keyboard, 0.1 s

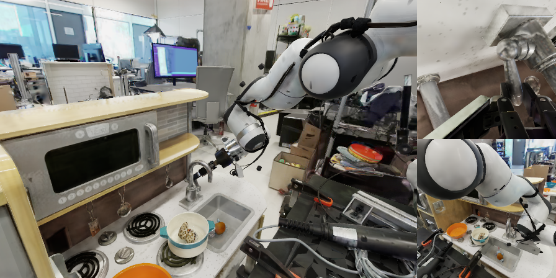R -37 452 722, -81 56 -17, -12 -46 -88, 21. Camera 604, 1 37 93, 100 -4 0

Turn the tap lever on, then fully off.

> a2 f4 w1 k3 e2 l1 x21
